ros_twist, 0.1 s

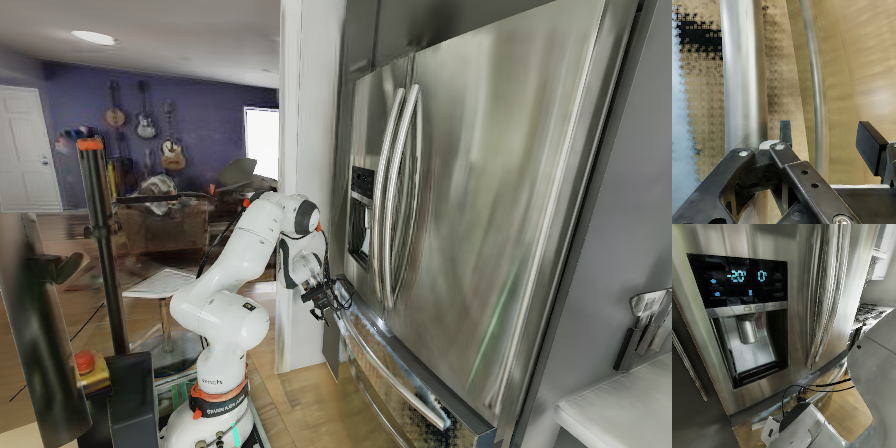R 519 283 -132, 32 -52 -79, -79 31 -53, 51. Camera -109 -624 600, 54 80 -26, 84 -54 7

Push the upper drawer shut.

twist: {linear: {x: 0.069, y: -0.012, z: 0.002}, angular: {x: 0.02, y: -0.02, z: 0.01}}
gripper: {position: 0.051}
